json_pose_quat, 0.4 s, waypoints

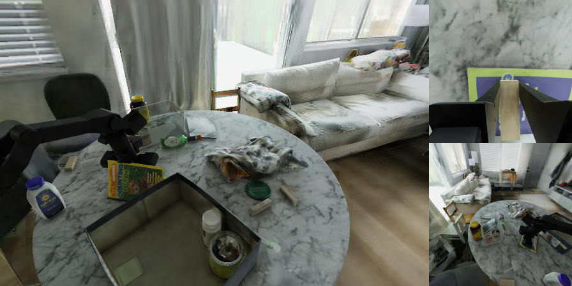R 534 43 32, 20 1 -98, 44 -89 8, 21. Camera 223 -507 562, 68 46 -57, 57 -82 1
{"arm": {"position": [0.534, 0.043, 0.032], "rotation": [0.018, 0.967, 0.232, 0.102], "gripper": 0.021}}

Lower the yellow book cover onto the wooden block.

{"arm": {"position": [0.535, 0.044, 0.024], "rotation": [0.017, 0.969, 0.229, 0.093], "gripper": 0.014}}
